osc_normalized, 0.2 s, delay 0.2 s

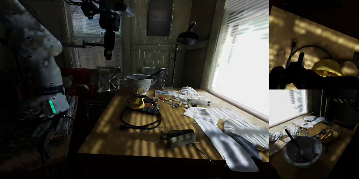R 269 -167 318, -11 14 -98, 8 99 14, 88. Camera 182 -676 324, 38 88 -28, 92 -40 2

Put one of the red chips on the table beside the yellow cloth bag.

[0.122, 0.054, -0.062, -0.005, -0.007, 0.078, -0.01]
